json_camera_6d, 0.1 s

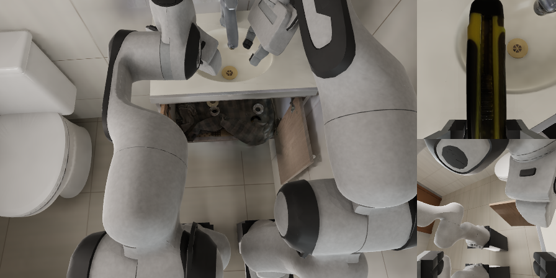R 93 -193 585, -46 70 55, -5 -64 77, 78. L -59 -216 768, 5 19 98, 90 42 -13, 30. Camera 1199, -2 -33 -94
{"right": {"position": [0.093, -0.193, 0.585], "rotation": [-0.885, -0.331, -0.328, -0.048, -0.635, 0.771], "gripper": 0.078}, "left": {"position": [-0.059, -0.216, 0.768], "rotation": [0.441, -0.886, 0.146, 0.896, 0.425, -0.130], "gripper": 0.030}}

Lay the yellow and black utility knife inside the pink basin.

{"right": {"position": [0.093, -0.193, 0.585], "rotation": [-0.885, -0.330, -0.329, -0.049, -0.635, 0.771], "gripper": 0.078}, "left": {"position": [-0.045, -0.248, 0.788], "rotation": [0.557, -0.808, 0.191, 0.828, 0.524, -0.199], "gripper": 0.023}}
